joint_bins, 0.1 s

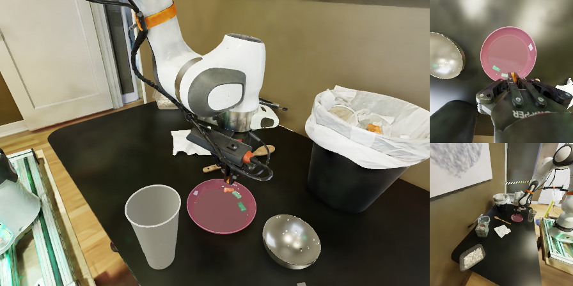R joints -47 25 21 -137 -24 160 -18, 460 -185 87, 2 1 -100, -21 98 0, 11. Camera 127 -486 497, 56 62 -56, 76 -65 5

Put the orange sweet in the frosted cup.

123 120 132 124 137 126 116 1
